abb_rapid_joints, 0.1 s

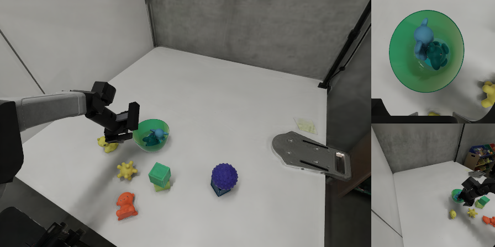R joints 17 144 112 -37 16 78, 533 154 111, 41 -16 -90, -84 -46 -30, 55. Camera 224 -302 668, 61 33 -72, 45 -89 -3
MoveAbsJ [16.5,143.7,111.9,-36.9,15.5,77.9], vmax, fine, tool0;
g_MoveTo 54.6;

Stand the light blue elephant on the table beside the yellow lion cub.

MoveAbsJ [14.0,144.0,116.3,-37.4,22.5,79.3], vmax, fine, tool0;
g_MoveTo 55.3;
